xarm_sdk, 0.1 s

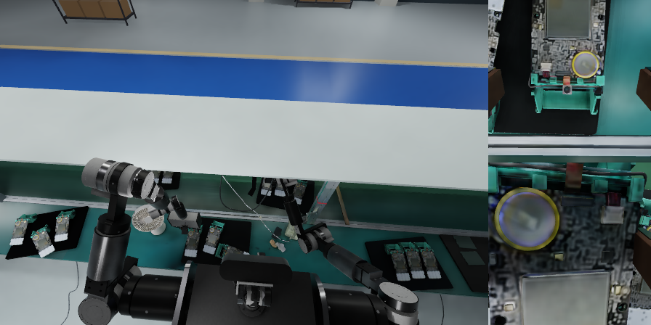R 679 -172 124, 57 -28 -77, -20 -96 20, 64. L 324 321 126, -2 -2 -100, 1 100 -2, 74. Camera -65 22 1195, 63 4 -78, 7 -100 1
right.set_servo_cartesian([678.7, -172.2, 123.8, 165.2, -37.2, -2.7])
right.set_gripper_position(737)
left.set_servo_cartesian([324.0, 321.4, 126.3, -179.1, -1.4, 179.5])
left.set_gripper_position(850)

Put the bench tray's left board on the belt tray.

right.set_servo_cartesian([686.6, -180.2, 78.0, 166.0, -34.0, -10.7])
right.set_gripper_position(263)
left.set_servo_cartesian([324.1, 321.4, 126.1, -179.1, -1.4, 179.4])
